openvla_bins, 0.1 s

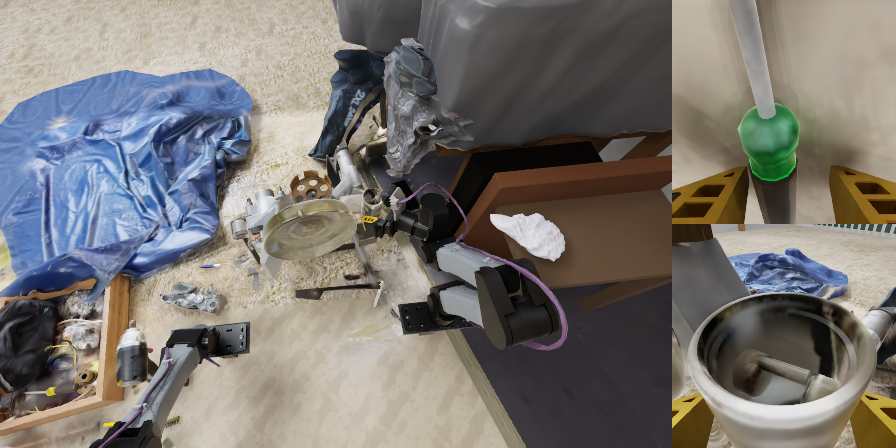R 98 -45 892, -80 -37 48, 56 -74 37, 73. L -276 672 885, 28 47 84, -46 -70 55, 43. Camera 1107, -2 -47 -88

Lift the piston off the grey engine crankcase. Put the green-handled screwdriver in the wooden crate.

128 128 128 129 127 128 199 128 128 128 128 128 128 114
